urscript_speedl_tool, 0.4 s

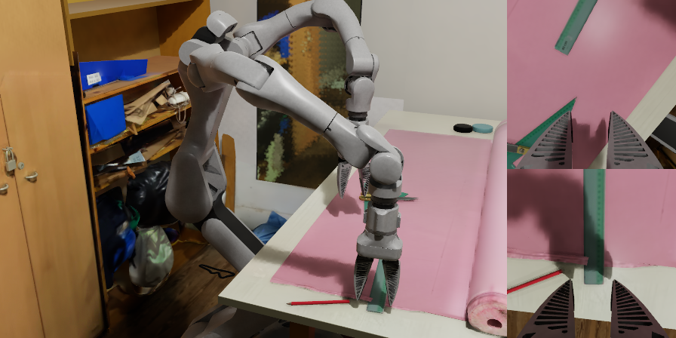R 290 778 1245, -1 100 0, 95 1 -30, 67. L 311 715 1745, 0 100 0, -98 0 -22, 65. Base. Camera 820, 0 34 94, 100 0 0

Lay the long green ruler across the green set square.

speedl(in_tool([0.005, 0.002, 0.001, -0.01, 0.00, 0.00]), a=5) # right
rq_move(110) # right
speedl(in_tool([0.000, 0.000, 0.000, 0.00, 0.00, 0.00]), a=5) # left
rq_move(115) # left
set_base([0.000, 0.000, 0.000])
